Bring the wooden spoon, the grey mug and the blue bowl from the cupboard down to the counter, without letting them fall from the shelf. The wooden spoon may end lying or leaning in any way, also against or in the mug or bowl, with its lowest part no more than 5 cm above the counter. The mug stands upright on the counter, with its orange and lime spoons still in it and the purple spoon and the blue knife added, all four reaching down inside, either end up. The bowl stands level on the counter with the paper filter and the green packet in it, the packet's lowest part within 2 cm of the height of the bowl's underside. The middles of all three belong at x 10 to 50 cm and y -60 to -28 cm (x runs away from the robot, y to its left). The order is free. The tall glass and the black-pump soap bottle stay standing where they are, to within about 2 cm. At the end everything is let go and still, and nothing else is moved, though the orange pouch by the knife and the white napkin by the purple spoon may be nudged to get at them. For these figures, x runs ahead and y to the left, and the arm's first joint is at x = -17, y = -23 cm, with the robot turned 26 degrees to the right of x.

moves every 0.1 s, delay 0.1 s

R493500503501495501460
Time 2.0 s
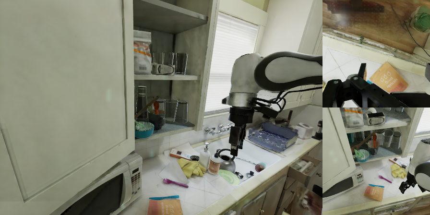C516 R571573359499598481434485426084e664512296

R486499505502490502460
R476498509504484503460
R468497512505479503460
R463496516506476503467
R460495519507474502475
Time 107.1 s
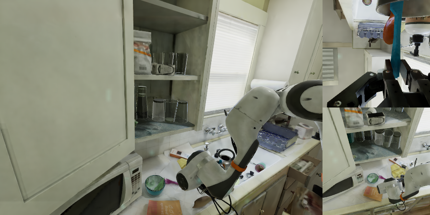C516 R590628418575521563435501576015e607518352

R494500504504498498520
R496501503502499499520
R498501501501499499512
hold
hold
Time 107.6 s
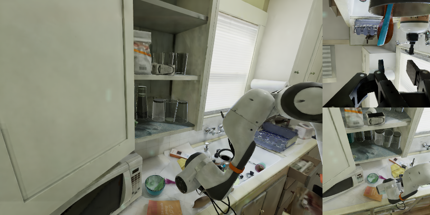C516 R589628419574517566434500575036e605520353

hold
hold
hold
hold
hold
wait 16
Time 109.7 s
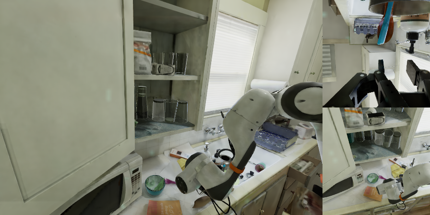C516 R589628419574517566433500575036e605520353

hold
R490492492
R481484484
R470474475499501502493
R463467467498503503493
R466477474495506509495
R472490484492509515500
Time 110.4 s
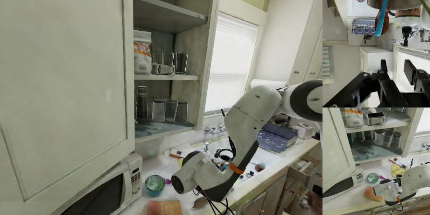C516 R581622413572520567432498573029e606517349

R480504495490511520500
R484514503489512523500
R486518505489512524500
R486519505489513524500e511494495
R485519503489513524500e510495495
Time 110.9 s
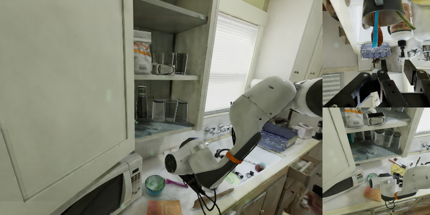C516 R572624410570545556441491580029e609514344

R484519503489512524500
R483518503490512524500
R483518503491512523500
R485518503491513523500
R485519503491513522500
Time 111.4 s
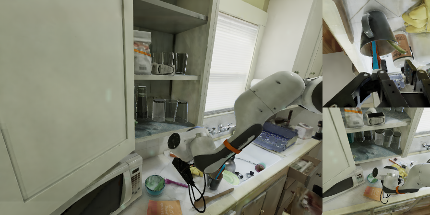C516 R566631412558570542455485588029e613512342

R485520503491513522500
R485521503491513522500
R485522503491514523500
R486523502491514523500
R486524502492515523500
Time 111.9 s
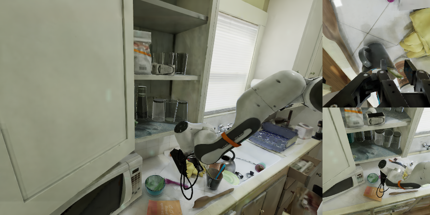C516 R558638413538588527472483594029e616511343

R486524502492515523500
R486525501492515523500
R485526501492515523500
R484527501492516522500e499506514
R483529502492516522500e497508518
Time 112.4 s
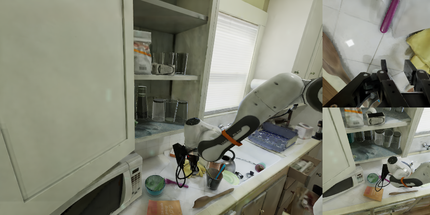C516 R551644415513598517492484598029e619511345

R481530502491516521500
R479532502491516521500
R479535502491515520500
R481536504492514518500
R485533504492512514500
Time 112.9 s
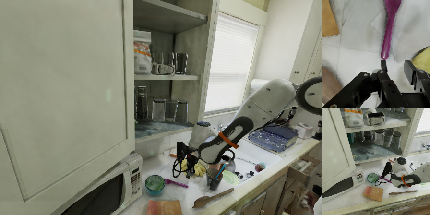C516 R544652417487599510512491599029e619514350

R489531501493508509500
R492528499494506506500
R493525498495504504500
R494523498495504502500
R496521499495504502500
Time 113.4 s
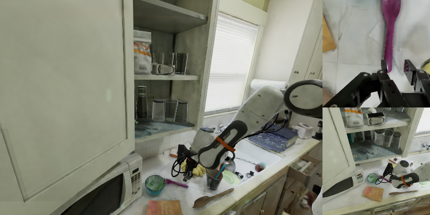C516 R541659417478597509518495598029e618518358

R497521500495504501500
R497521501496504501500e492512515
R497520501496504501500
R496518500496503501500
R495515499496503500500
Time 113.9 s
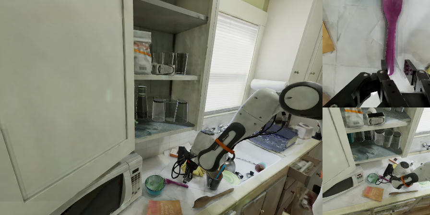C516 R541662417476597508520496598029e617519360

R496513499496503500500
R496512500496503500500
R496512500496503500500
R496512500496503500500
R496511500496502500500
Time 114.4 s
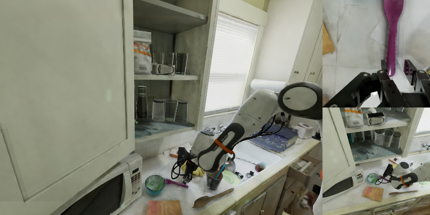C516 R541664417476597507521498598029e617520362

R497508500497501500500
R499505500
hold
R502499500
R502497499
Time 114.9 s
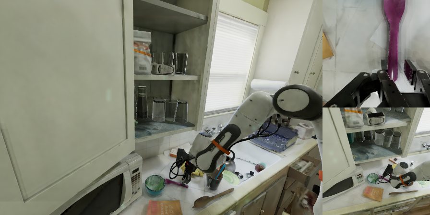C516 R540666417476597505522500598029e616522364

R502497499
R502497499
R502497499
R502497499
R502497499
R502497499
R502497499
R502498499
R502499498
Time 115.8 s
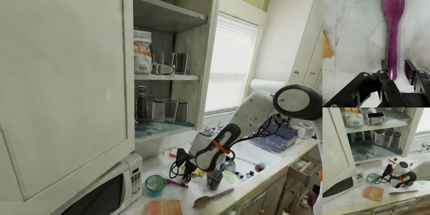C516 R540666418476597505521500598029e616522364

R501500498
R501501498
R501501498
hold
hold
hold
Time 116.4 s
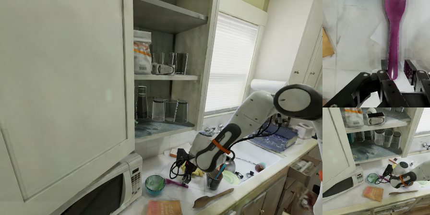C516 R540666417477597505521500598029e616522363

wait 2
R500502501
R501505501
R501507501
R501509502
R501511503501499500500
R500512504
R499513504
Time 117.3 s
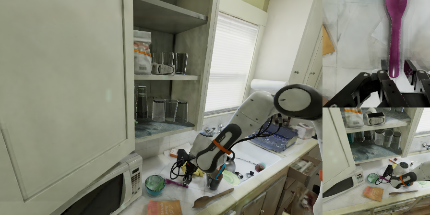C516 R542667417477597504522501598029e616522363

R497515504
R496516503
R496516503
R495515503
R495514504
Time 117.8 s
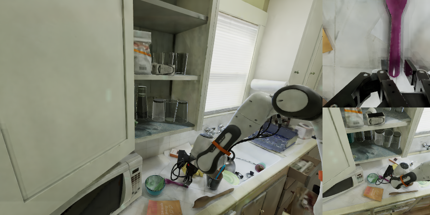C516 R542669416477597504522501598029e616523364

R495514504
R495514505
R495514505
R495514505
R495512505
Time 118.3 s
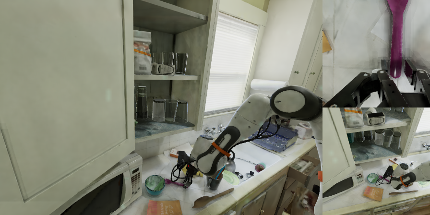C516 R543670416477597504522501597029e615523365

R494511505
R494510505
R494509506
R494509506
R494509505
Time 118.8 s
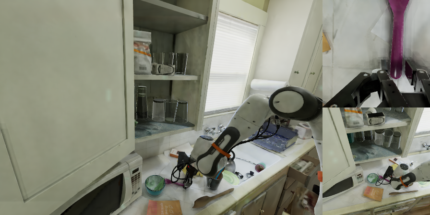C516 R542671416477597505521500598029e615524366

R495507504
R496504503
R498503501
R499503500
R500500500500500500500
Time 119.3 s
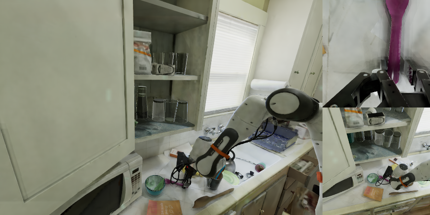C516 R541672418477597506520499598029e614525367

hold
hold
hold
hold
R500500499499501500471
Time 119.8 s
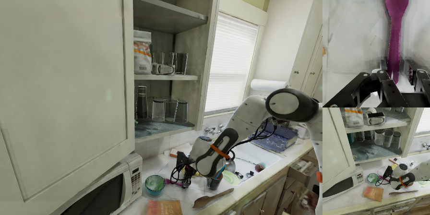C516 R541672418476597506519499598029e614526367

R500500498498502500471
R501500498498502500475
R502498497498502500483
R502498497498501500483
R502498497498501500483
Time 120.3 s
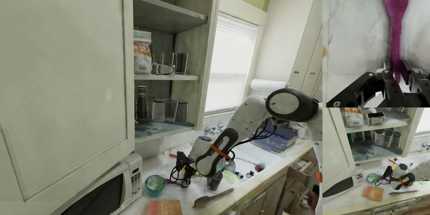C516 R540672418476597506520499598017e614526367

R502498497
R502498497
R502498497
R502498497
R502498497
R502498497
R501498497
R501498498
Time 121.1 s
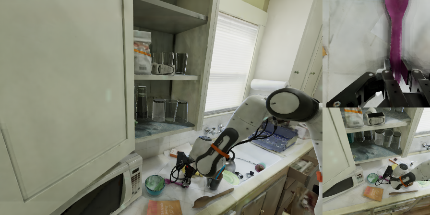C516 R541672418476597505521500598017e614526368

R501498498
R501498499
R501498499
R501498499
R501498499
R501498499
R501498500
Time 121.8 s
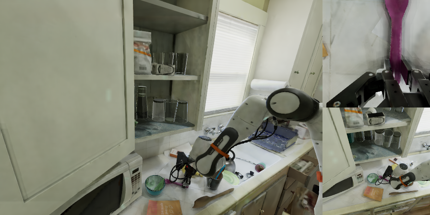C516 R541672417476597504522501598017e614525368

R501498500
R501498500
R501498500
R501498500
hold
hold
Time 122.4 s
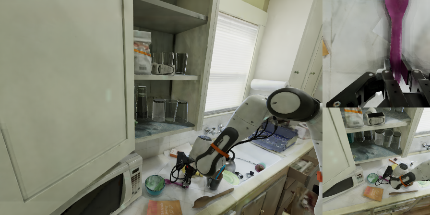C516 R541672417476597504521501598017e615525367

hold
hold
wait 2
R501487502
R502473502501500499490
R511462502502496493490
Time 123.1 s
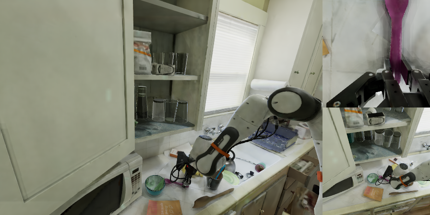C516 R541670417476597505521501598017e615524365

R520455500503492487490
R527454498505489482490
R529456497507486479490
R530460497508486478490
R530462498509487477490
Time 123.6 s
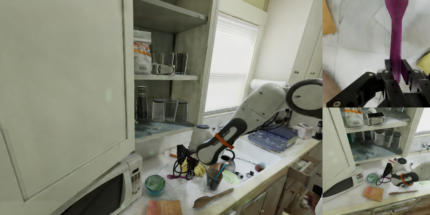C516 R547656417492599506509495599017e617516354

R529464500509488477490
R528464502510488478490
R526465504510489479490
R524465505510489479490
R522465507510489479490
